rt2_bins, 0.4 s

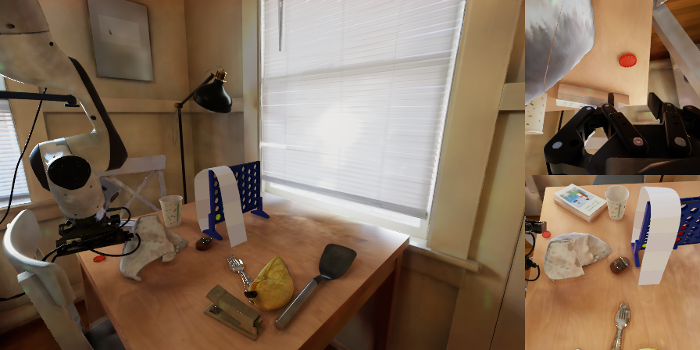R 326 339 85, 19 68 -71, -96 27 0, 53. Camera 174 -503 434, 70 68 -23, 70 -71 0

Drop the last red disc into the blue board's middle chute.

0 128 128 113 128 128 128 103
